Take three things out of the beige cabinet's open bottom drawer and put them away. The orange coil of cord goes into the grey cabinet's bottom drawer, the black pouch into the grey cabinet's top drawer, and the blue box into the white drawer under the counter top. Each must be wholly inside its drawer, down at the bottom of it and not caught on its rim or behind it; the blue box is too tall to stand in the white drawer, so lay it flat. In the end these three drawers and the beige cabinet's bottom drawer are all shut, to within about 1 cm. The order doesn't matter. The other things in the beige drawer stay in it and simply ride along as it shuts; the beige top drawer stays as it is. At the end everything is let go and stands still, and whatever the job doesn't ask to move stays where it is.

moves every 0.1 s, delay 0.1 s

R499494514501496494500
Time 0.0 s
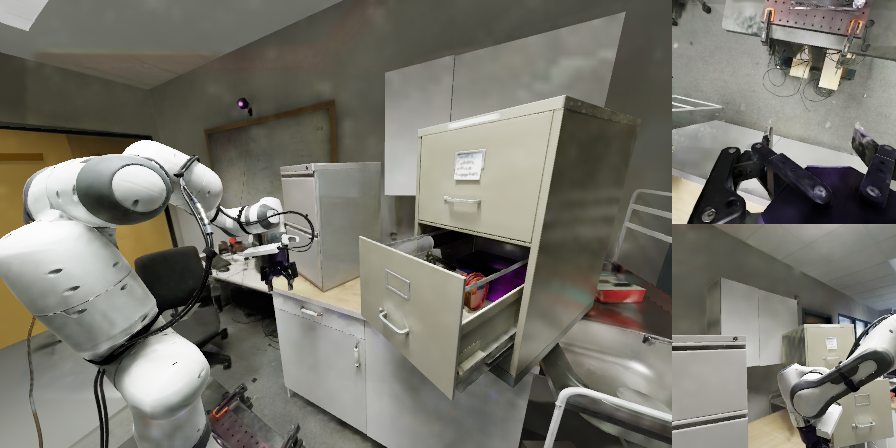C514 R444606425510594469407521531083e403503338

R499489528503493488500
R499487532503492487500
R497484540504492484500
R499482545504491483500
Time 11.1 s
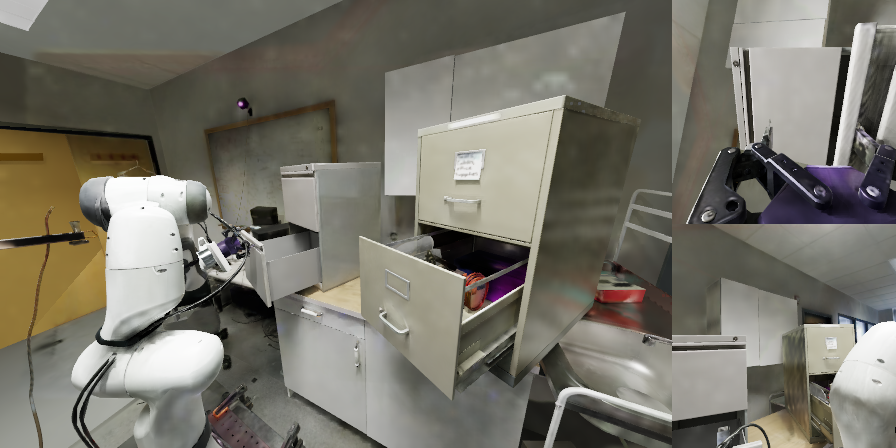C514 R401564489576469558525595519084e397510369

R482463480503500495500
R484463482503500495500
R486463483503500495500
R487463484503500495500
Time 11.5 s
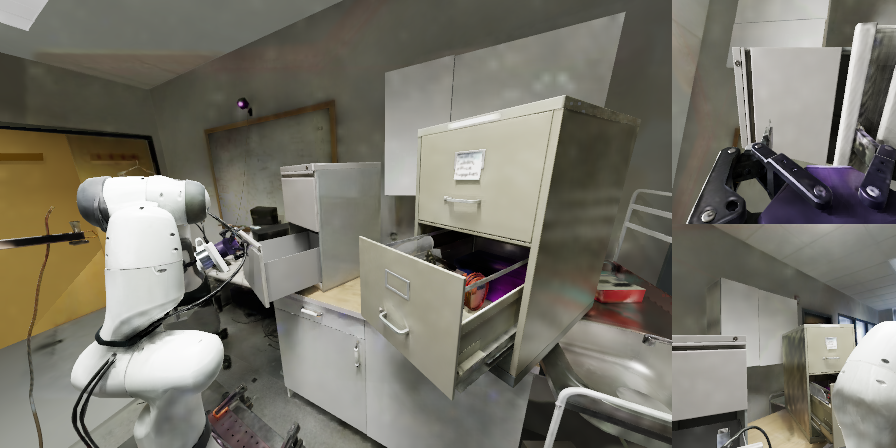C514 R399564488575469558525595519084e397510369

R487463485503500495500
R488463485503501495500
R488463485503501495500
R488463485503501495500
R491477488501501498500
R495492491499501502500
R499504493496501504500
R487505484496501505500
R476505474497501505500
R476503474497501505500
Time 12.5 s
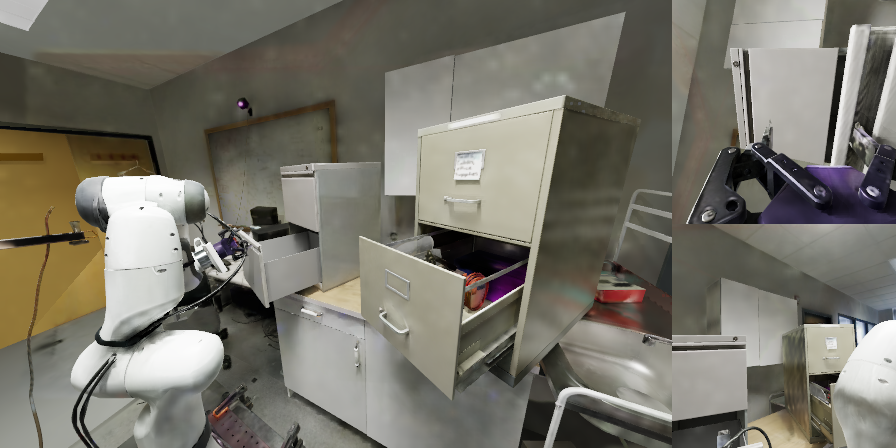C514 R397565486576471558523596518083e396510368

R484486468499506509476
R495472464500511513476
R515470466501513515478
R530474470501513516487
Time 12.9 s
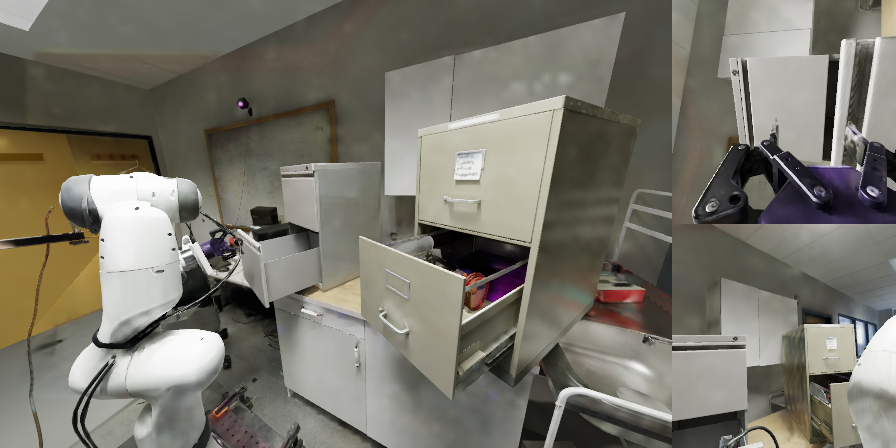C514 R392562479581478554515597517067e395509364

R538483476499512514500
R545492480499511515500
R549496482499510515500
R550497483500510515500
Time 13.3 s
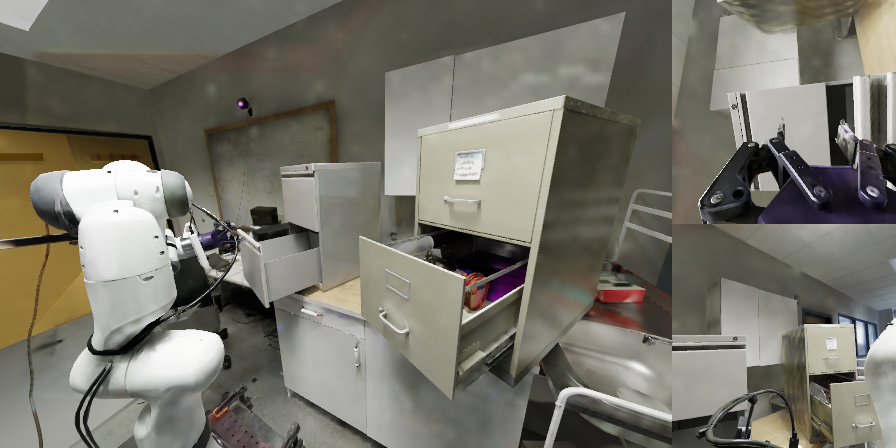C514 R402556472590489542503598519058e395506355

R550497482501510516500
R549497480501510516500
R548497479501509516500
R547497479501509516495
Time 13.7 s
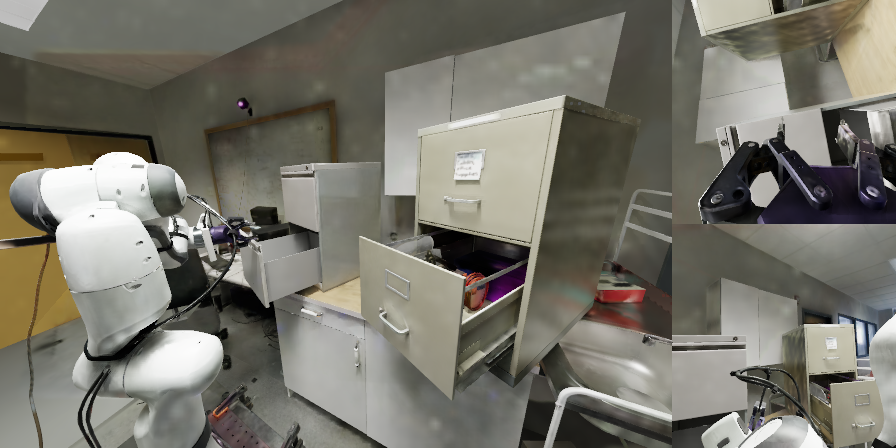C514 R418554468595503530490597522058e397504348

R547498479501509516495
R547498479501509515500
R546499479500509515500
R546498479500509515500
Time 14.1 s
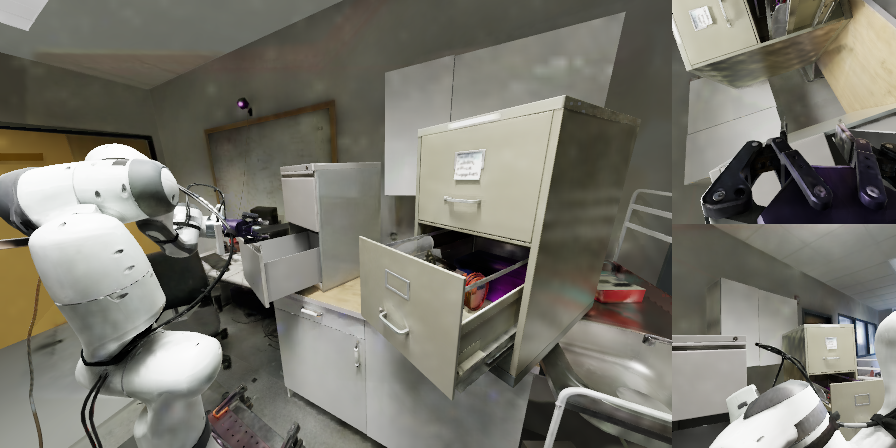C514 R433553464597516519479594528053e399503342

R545498480499509516500
R544497481499508516500
R543496482500508516500
R542496483500508516500
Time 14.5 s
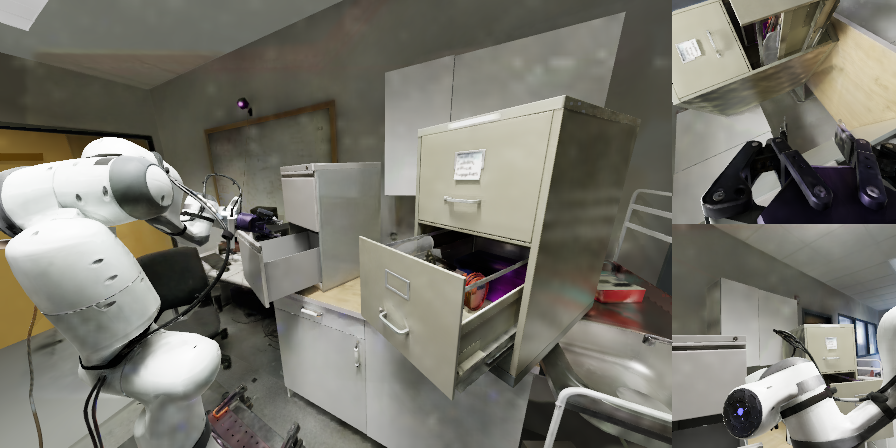C514 R448552458595529509469589533053e400503337

R542497483500508516495
R542497484500508517495
R542497485500508517500
R541496486501507517500
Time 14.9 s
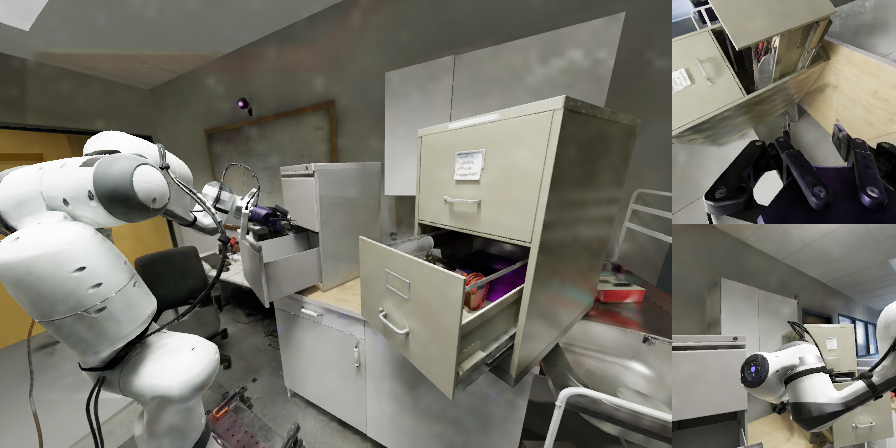C514 R462551453590543499461583540048e402503335

R541496487501507517500
R540496487501507516500
R540496487502507516500
R540496489502507516500
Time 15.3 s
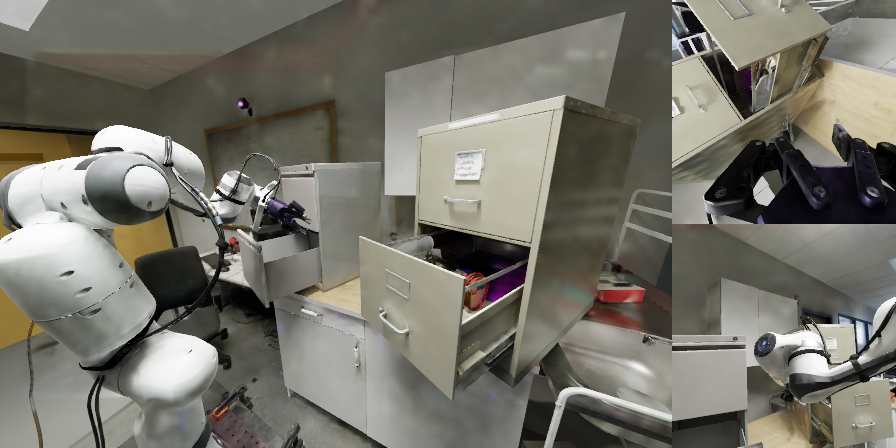C514 R474550449584554492455577546048e404503335

R540497491502507517500
R541497493502507517500
R542497494502507517500
R542497495502507516500
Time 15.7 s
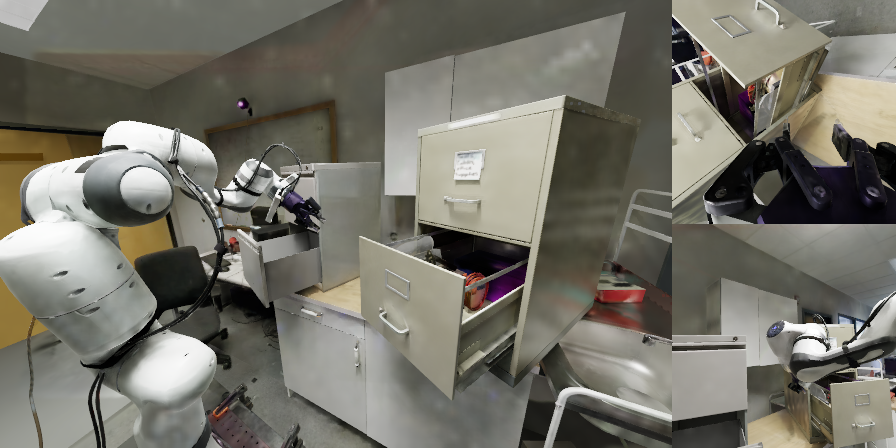C514 R487548443574566485450568553048e406502337

R543497495502507516494
R543496495502508517494
R542496494502508517500
R541496492502508517500
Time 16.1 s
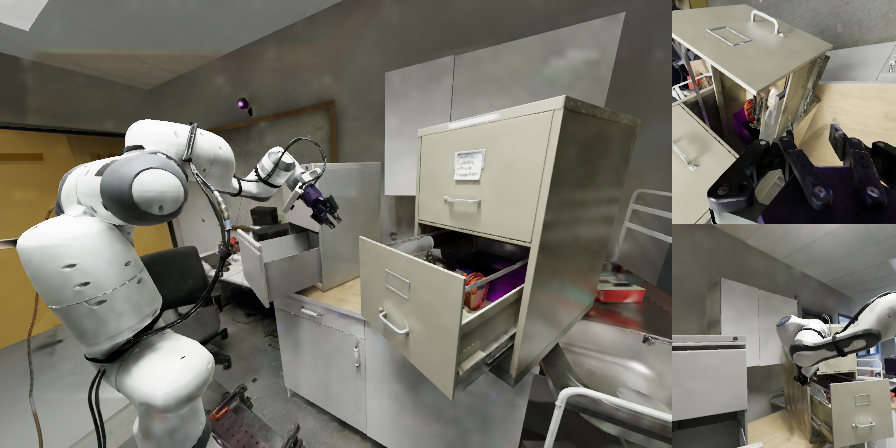C514 R503547438560578480447557562042e412503343

R540497490503507517500
R537497489503507516500
R535499485505506517500
R534500482506506517500
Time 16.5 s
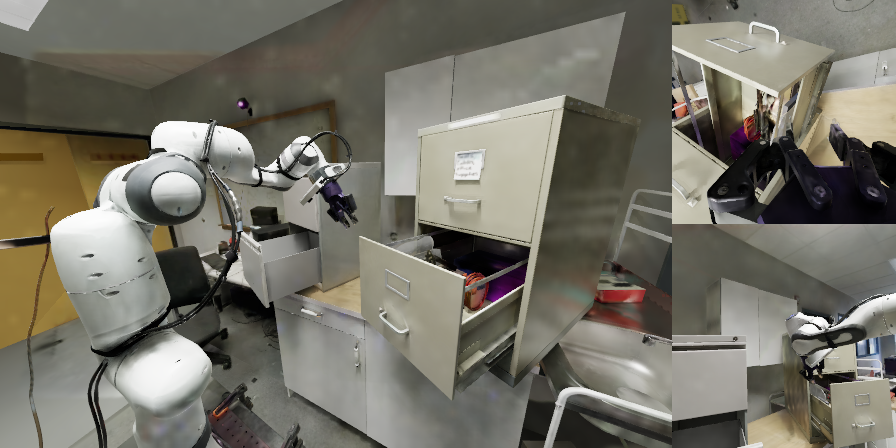C514 R515547433546586478446547570042e417504349

R531501481506505516500
R530502478508504515493
R528504475509504515493
R526505474509503515495
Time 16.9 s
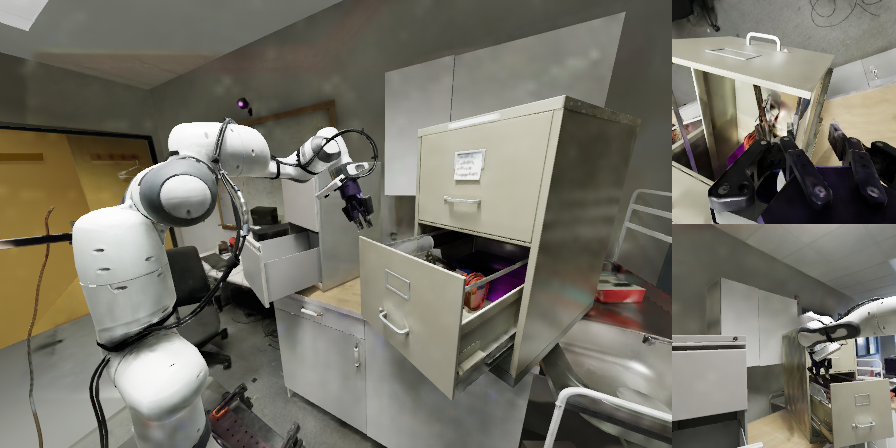C514 R524549426533592480447536577037e422506352

R524506470510503514500
R523508469511503514500
R521509468512503514500
R514505479509501510500
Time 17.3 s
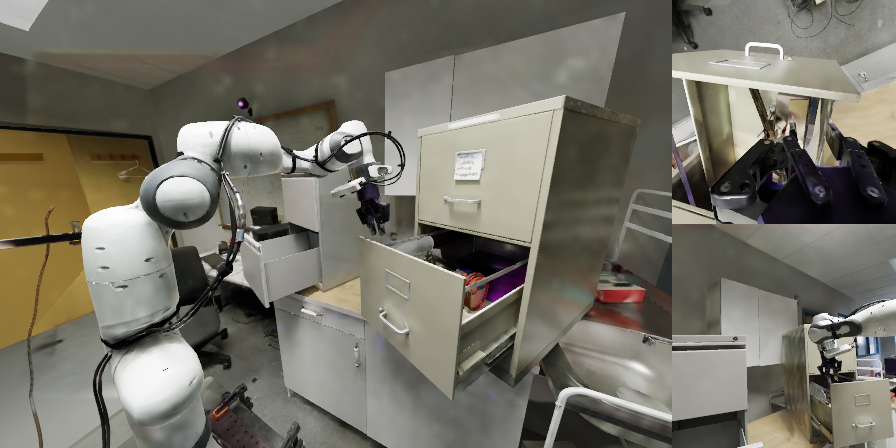C514 R533552413517598488449519584035e426506351

R513506478509501510495
R513508477510501510495
R513509476510501510500
R505514477508500508500
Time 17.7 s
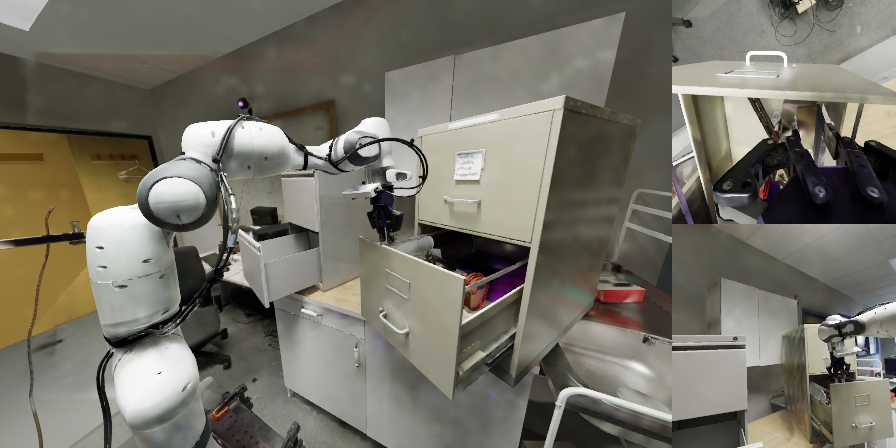C514 R538556405508600496452508587030e429507350

R495519482506499506500
R485516490505498504500
R480510494505497502500
R478503494505497500500
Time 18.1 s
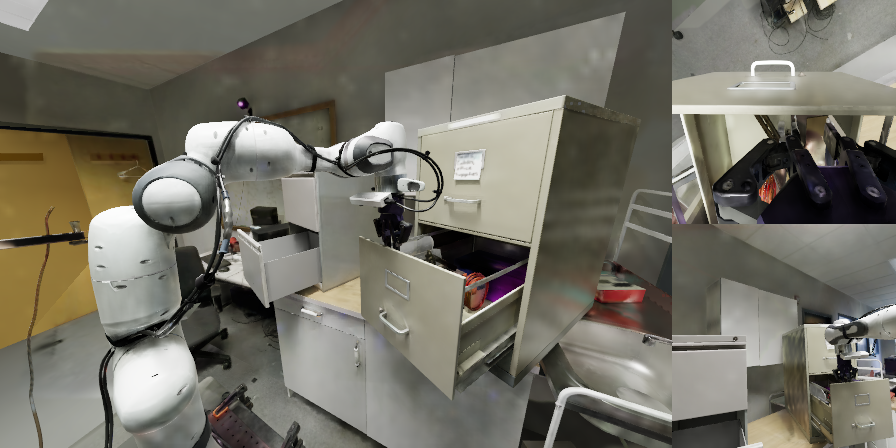C514 R538561399503600497453504588030e429507348

R476498493505497499500
R468497489505497499500
R462497485504497499500
R454499480503497499500
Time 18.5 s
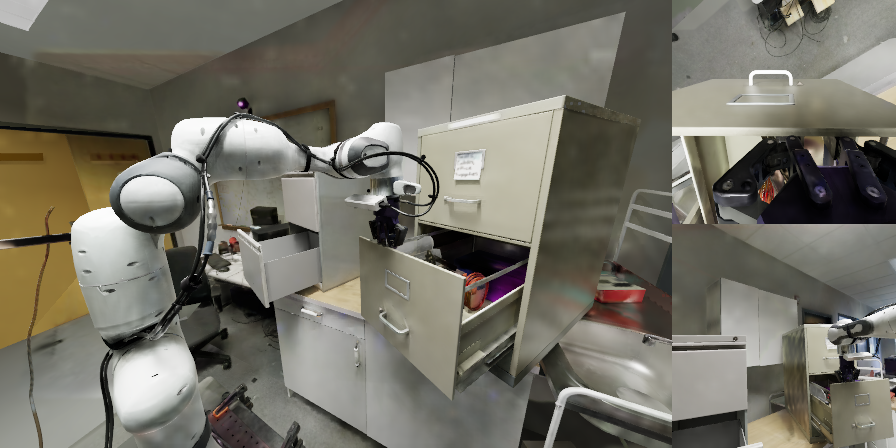C514 R534561398504600500452502588030e425505344

R441499472
R436499469
R430499466501499503500
R427499464
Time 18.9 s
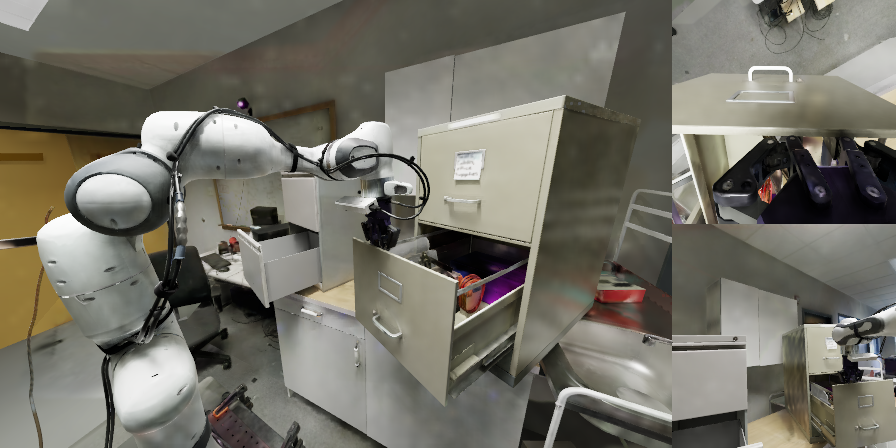C514 R526561393505600501451502587030e417503336

R428499464
R427499464
R428499464
R431499465
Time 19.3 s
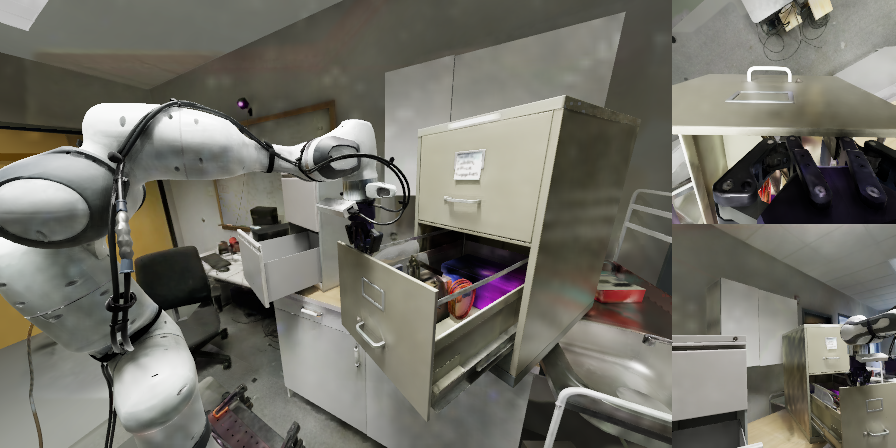C514 R513561386505600502451501587030e407503326

R441499470
R446500473
R451501476
R456501478
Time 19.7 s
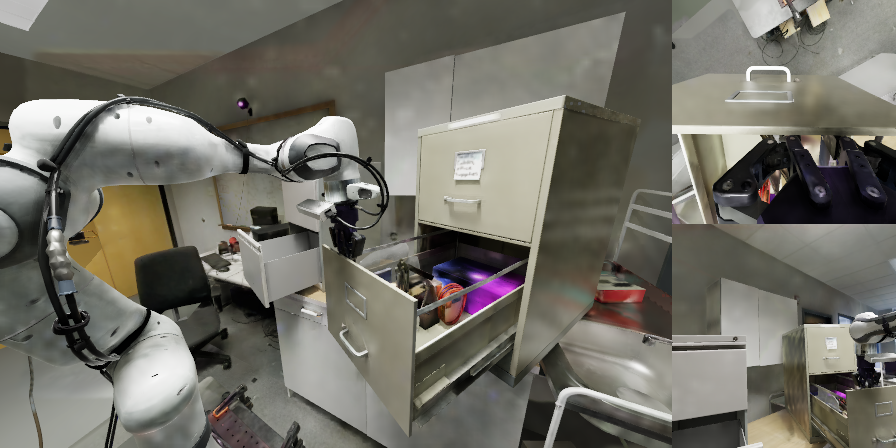C514 R503560381504600503451500587030e398505318

R459501480
R462501482
R465501483
R467501484
